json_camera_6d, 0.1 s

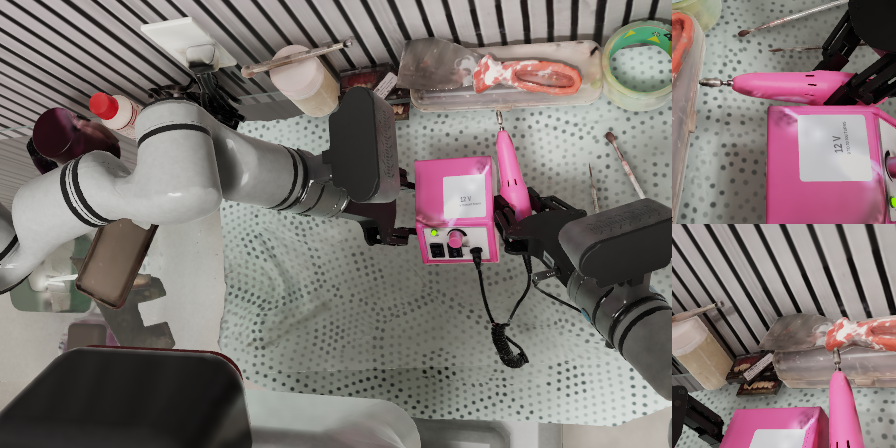R 196 -22 775, -30 -52 80, 95 -25 19, 29. L 79 -16 807, 61 11 78, 1 99 -14, 44. Camera 855, -26 -14 -96
{"right": {"position": [0.196, -0.022, 0.775], "rotation": [-0.105, -0.818, -0.565, 0.949, -0.251, 0.188], "gripper": 0.029}, "left": {"position": [0.079, -0.016, 0.807], "rotation": [0.793, -0.092, -0.603, 0.005, 0.990, -0.144], "gripper": 0.044}}

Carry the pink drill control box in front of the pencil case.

{"right": {"position": [0.189, -0.021, 0.774], "rotation": [-0.101, -0.817, -0.567, 0.945, -0.257, 0.202], "gripper": 0.016}, "left": {"position": [0.091, -0.016, 0.796], "rotation": [0.766, -0.095, -0.636, 0.006, 0.990, -0.141], "gripper": 0.045}}
